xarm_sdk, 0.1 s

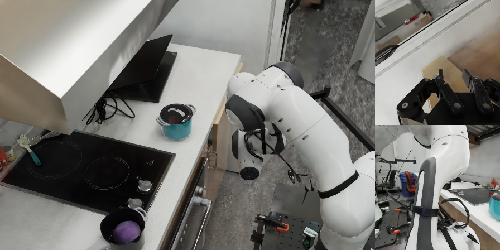R 355 -585 52, 20 -96 -21, 47 29 -83, 45. Camera 195 696 1176, 24 -71 -66, -95 -31 0
arm.set_servo_cartesian([354.6, -584.8, 52.2, -104.4, 30.5, -175.4])
arm.set_gripper_position(429)

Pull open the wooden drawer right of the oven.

arm.set_servo_cartesian([396.0, -624.6, 38.5, -84.7, 33.7, -154.8])
arm.set_gripper_position(430)
